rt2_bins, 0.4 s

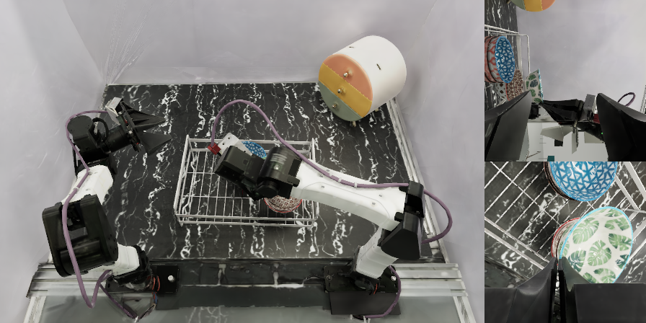R 192 -16 224, 58 16 -80, 63 -71 32, 3. L 326 230 281, 54 -84 0, 2 1 100, 71. Camera -194 8 960, 52 2 -85, 0 -100 -2

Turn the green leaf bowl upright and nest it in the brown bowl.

0 127 128 120 119 127 127 255 128 128 128 128 128 128 44
